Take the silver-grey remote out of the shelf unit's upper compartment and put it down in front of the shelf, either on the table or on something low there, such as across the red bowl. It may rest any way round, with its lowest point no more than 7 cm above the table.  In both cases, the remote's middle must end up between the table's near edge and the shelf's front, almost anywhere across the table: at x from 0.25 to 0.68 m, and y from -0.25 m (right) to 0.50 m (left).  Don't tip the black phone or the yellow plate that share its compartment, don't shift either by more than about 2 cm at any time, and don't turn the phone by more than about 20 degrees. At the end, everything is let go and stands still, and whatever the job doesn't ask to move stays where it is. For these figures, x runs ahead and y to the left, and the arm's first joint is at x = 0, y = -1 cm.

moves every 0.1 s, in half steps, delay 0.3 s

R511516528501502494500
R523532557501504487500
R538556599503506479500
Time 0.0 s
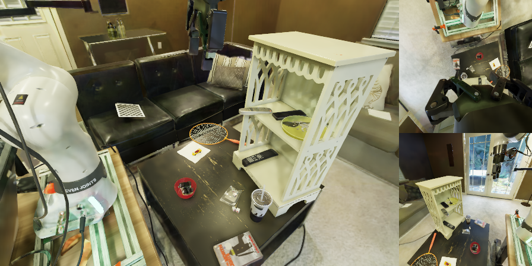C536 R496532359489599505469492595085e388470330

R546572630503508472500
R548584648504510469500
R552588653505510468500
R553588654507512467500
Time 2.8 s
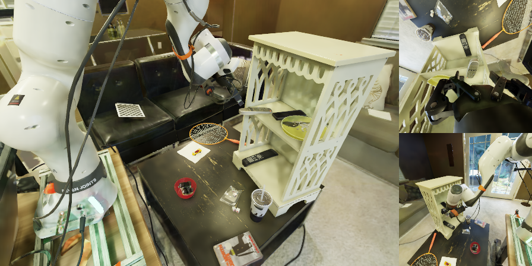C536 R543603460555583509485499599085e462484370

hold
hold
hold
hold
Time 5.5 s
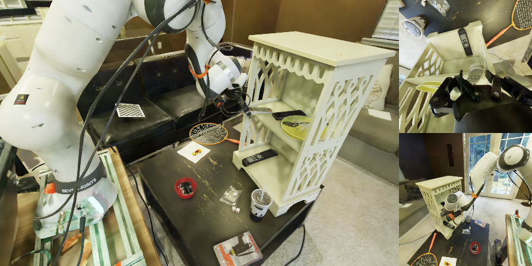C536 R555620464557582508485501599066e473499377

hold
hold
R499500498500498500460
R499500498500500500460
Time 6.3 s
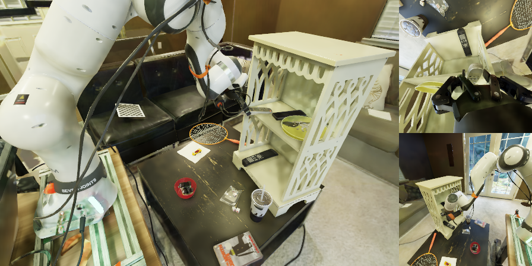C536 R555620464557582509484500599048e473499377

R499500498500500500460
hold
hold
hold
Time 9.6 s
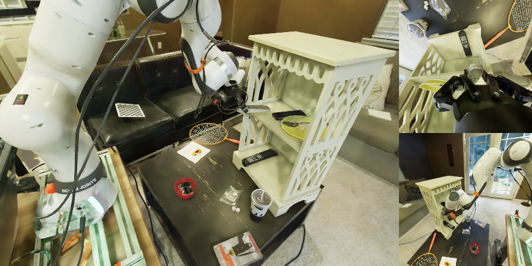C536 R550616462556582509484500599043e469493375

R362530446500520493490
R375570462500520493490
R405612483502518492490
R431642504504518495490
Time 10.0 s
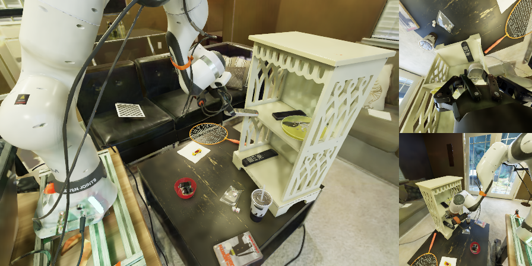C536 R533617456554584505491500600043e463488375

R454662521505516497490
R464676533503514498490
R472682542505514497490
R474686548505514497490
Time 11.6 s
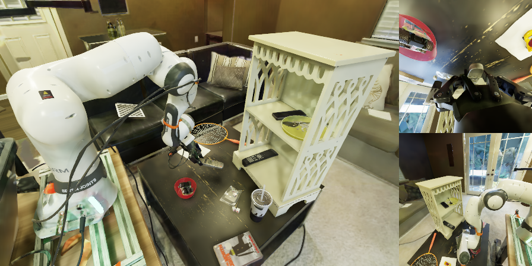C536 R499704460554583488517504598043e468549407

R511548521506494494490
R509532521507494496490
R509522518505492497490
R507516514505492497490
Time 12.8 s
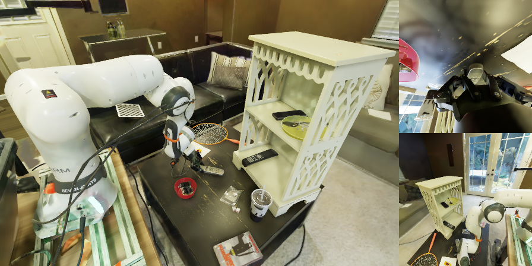C536 R501719462556582490516501599043e464566408

hold
hold
hold
hold
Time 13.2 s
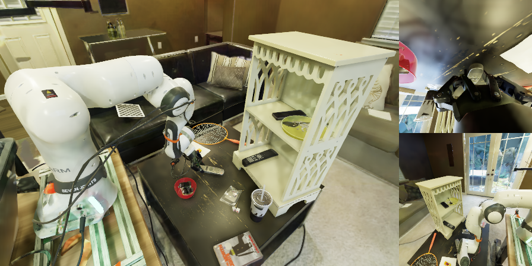C536 R501720463557582491516500599043e463566408

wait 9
R498498497500500500525
R498498497500500500525
R498498497500500500525
R499498498500500500518
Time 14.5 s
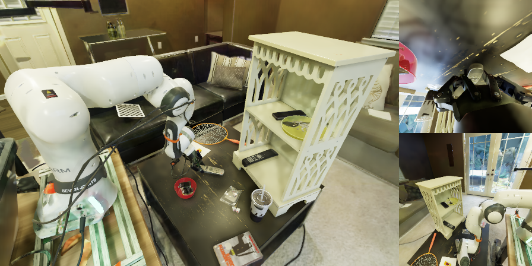C536 R501720463557582491516500599043e463566408

R501498497500500500510
hold
hold
hold
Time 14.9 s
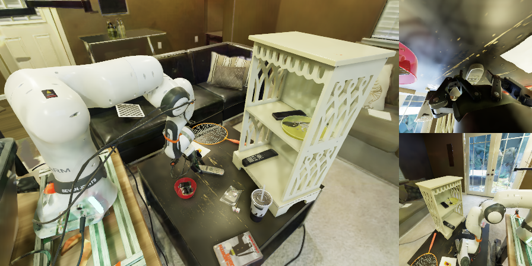C536 R501720463557582491516500599067e463566408

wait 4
R494472502
R488446503
R477410505
R467382505
R463384502
R463392498
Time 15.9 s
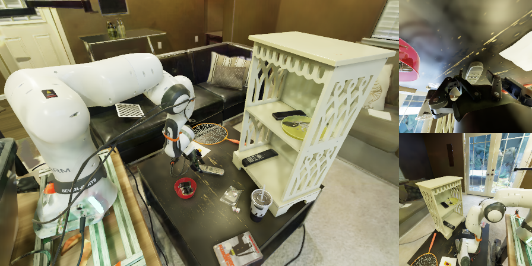C536 R501717463557582491516499599068e464562408

R472428490
R480458487494502499500
R486482485494504499500
R491494489494504499500
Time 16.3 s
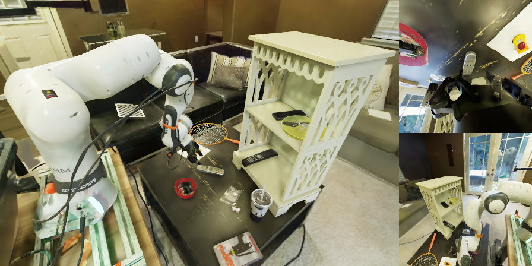C536 R497702465556582494515498599068e465548409

R494498494494504499500
R496498498496504498500
R497498502
R496498505
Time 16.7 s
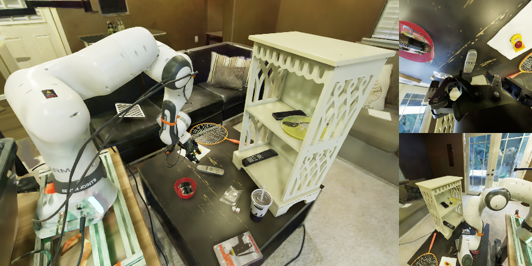C536 R496698464556582493514499599068e465543409

R496500505
R498500504
R502502503
R502502503
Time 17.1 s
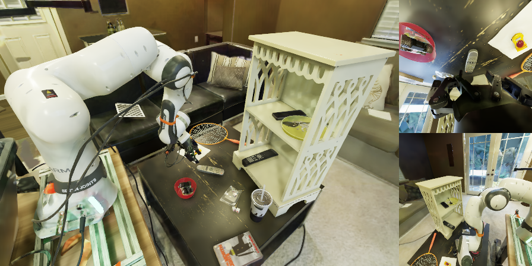C536 R495698463557582491516499599068e465543410

R504502502
R504502502
R504502502
R504502502
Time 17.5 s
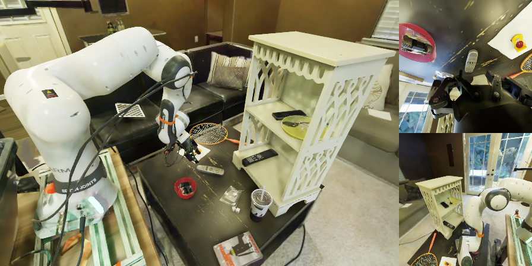C536 R495698463557582491516500599068e465543410

R503502501
hold
hold
hold
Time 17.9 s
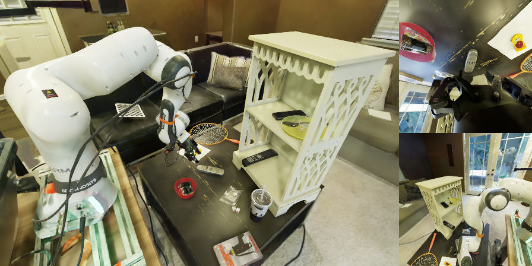C536 R495698464557582491516500599068e465543410

hold
hold
hold
hold
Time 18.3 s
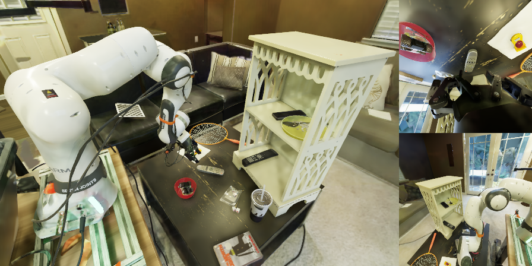C536 R495698464557582491516500599068e465543410

hold
hold
R498504501
R498504501
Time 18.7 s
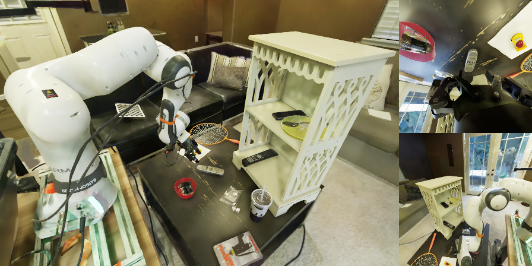C536 R495698464557582491516500599068e465543410

hold
hold
hold
hold
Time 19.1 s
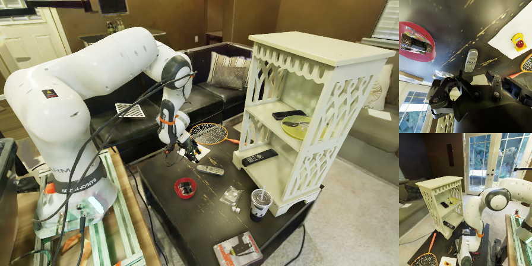C536 R495698463557582491516500599068e465543410

done
